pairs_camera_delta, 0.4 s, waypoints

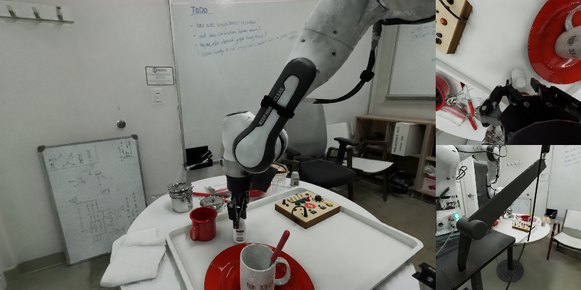R 69 241 667, 5 97 25, -44 24 -87, 52. Camera 480, -4 -97 -26

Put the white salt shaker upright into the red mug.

position x=-1 y=+3 z=+2 rotation rx=+0.6 ry=+0.2 rz=+0.4 grip=+1
